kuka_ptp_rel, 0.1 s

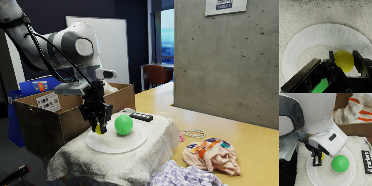R joints -4 20 6 -127 -15 144 14, 541 5 204, -3 -11 -99, 0 99 -11, 38. Camera 173 -404 481, 81 52 -27, 53 -85 -4

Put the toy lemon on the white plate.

PTP_REL {A1 -0.04, A2 0.29, A3 -0.02, A4 -0.03, A5 -0.02, A6 0.33, A7 0.14}
GRIP(0.6)
